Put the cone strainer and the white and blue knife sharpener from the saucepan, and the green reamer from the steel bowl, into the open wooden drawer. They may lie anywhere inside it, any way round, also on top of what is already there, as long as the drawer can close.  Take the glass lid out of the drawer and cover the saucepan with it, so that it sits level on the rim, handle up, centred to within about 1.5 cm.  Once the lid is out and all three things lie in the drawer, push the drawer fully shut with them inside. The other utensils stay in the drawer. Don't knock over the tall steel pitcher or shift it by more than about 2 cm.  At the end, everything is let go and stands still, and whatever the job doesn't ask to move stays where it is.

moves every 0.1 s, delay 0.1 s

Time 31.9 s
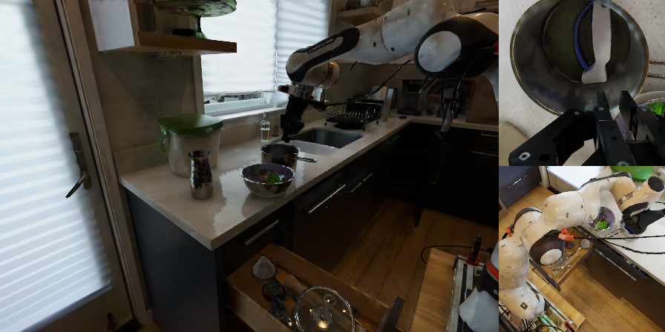C522 R537569492475597502545514411020e607491383

R494507536503495499500
R494506534502496500500
R495506532502497500500
R495507531502498500500
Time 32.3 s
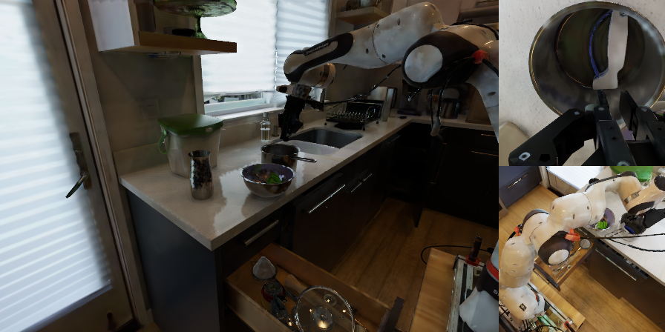C522 R536570497475597502549514414020e605495388

R495507529502498501500
R495507528502498501500
R496507528502498501500
R496507525
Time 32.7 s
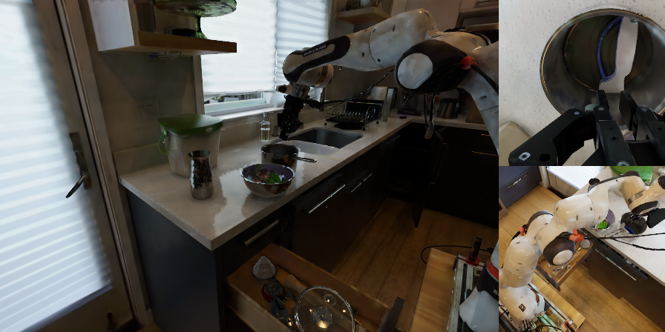C522 R536570501475597502552515416020e604498391

R496507522
R496507519
R497507517
R497507516
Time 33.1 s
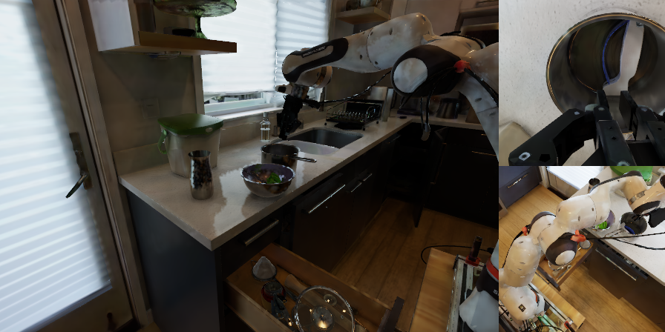C522 R535570503475597502553515417020e604500393

R498506515
R498502512
R497498508
R497495503
